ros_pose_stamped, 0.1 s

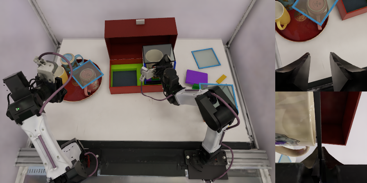R 468 -114 200, 97 23 -5, 4 3 100, 2. L 212 340 305, 79 -20 -58, -25 -97 -1, 38. Camera -174 9 981, 49 2 -87, 1 -100 -1
right_pose: {position: {x: 0.4678, y: -0.1142, z: 0.2001}, orientation: {x: 0.443, y: 0.572, z: 0.538, w: 0.432}}
right_gripper: {position: 0.0023}
left_pose: {position: {x: 0.2121, y: 0.3397, z: 0.3051}, orientation: {x: 0.880, y: -0.114, z: 0.457, w: 0.056}}
left_gripper: {position: 0.0377}

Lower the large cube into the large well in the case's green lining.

right_pose: {position: {x: 0.4732, y: -0.1151, z: 0.2108}, orientation: {x: 0.437, y: 0.540, z: 0.571, w: 0.437}}
right_gripper: {position: 0.0000}
left_pose: {position: {x: 0.2121, y: 0.3398, z: 0.3049}, orientation: {x: 0.880, y: -0.115, z: 0.457, w: 0.056}}
left_gripper: {position: 0.0380}
